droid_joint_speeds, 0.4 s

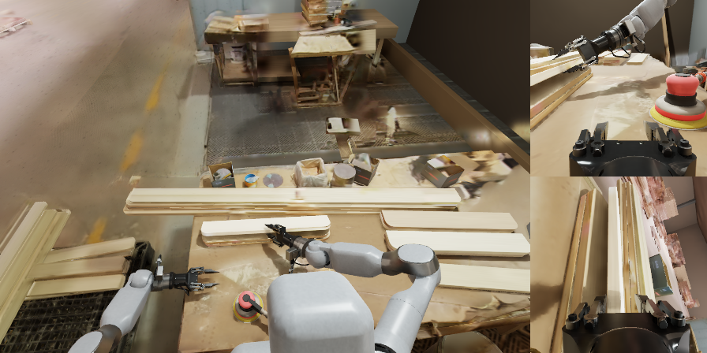R joints -153 -46 93 100 18 -12 13, 623 7 90, 70 62 -35, 46 -1 89, 40. L joints 12 -22 46 -70 -71 -27 78, 430 235 45, 6 -98 -21, -100 -6 1, 50. Camera -99 48 1164, 70 -4 -71, -8 -100 -2

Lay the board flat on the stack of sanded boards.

[-0.07, 0.04, -0.05, 0.11, -0.05, -0.08, 0.11, 0.55, 0.00, 0.00, 0.00, 0.00, 0.00, 0.00, 0.00, 0.43]
